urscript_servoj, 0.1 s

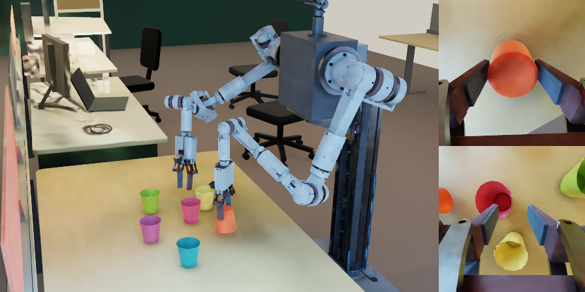R joints 147 -80 -137 -80 51 101 21, 487 -77 128, 11 22 -97, 49 -86 -14, 42. L joints -111 -91 150 -104 -19 116 -22, 399 118 90, -1 1 -100, -71 -71 0, 61. Camera 982 1678 954, -32 -88 -34, -94 34 0
servoj([2.5741, -1.4045, -2.3887, -1.4047, 0.8969, 1.7582, 0.3638]) # right
rq_move(119) # right
servoj([-1.9418, -1.5959, 2.6126, -1.8161, -0.3398, 2.0183, -0.3784]) # left
rq_move(57) # left

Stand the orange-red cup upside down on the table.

servoj([2.5781, -1.4080, -2.3948, -1.4056, 0.8916, 1.7551, 0.3600]) # right
rq_move(115) # right
servoj([-1.9296, -1.5933, 2.6114, -1.7987, -0.3325, 1.9953, -0.3652]) # left
rq_move(92) # left
